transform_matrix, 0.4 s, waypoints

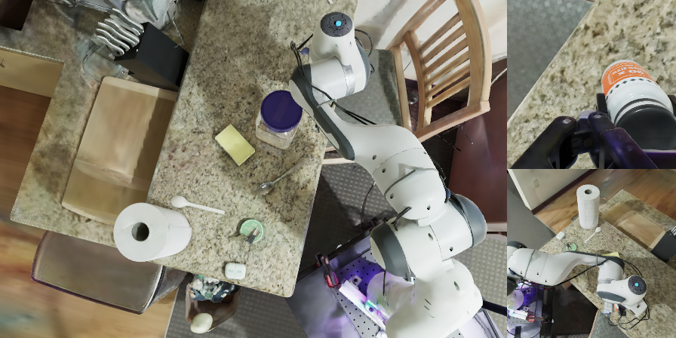R 681 -116 70, -4 -2 -100, 15 99 -3, 51. Camera 407 273 1166, 14 -8 -99, -53 -85 0
matrix: -0.988 0.152 -0.035 0.681 0.153 0.988 -0.021 -0.116 0.032 -0.026 -0.999 0.070; gripper: 0.051

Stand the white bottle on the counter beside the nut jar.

matrix: -0.988 0.155 -0.002 0.689 0.155 0.988 0.002 -0.113 0.002 0.002 -1.000 0.078; gripper: 0.011
